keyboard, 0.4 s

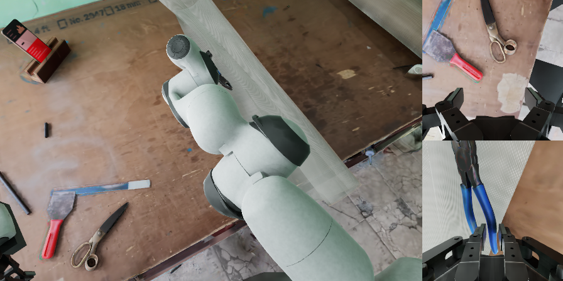R -29 778 725, 17 83 54, -74 46 -48, 19. L -404 615 28, 0 100 -1, 62 -1 -78, 85. Camera 812, 1 89 46, 100 -1 0

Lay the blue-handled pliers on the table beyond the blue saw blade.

R> d1 r2 x19
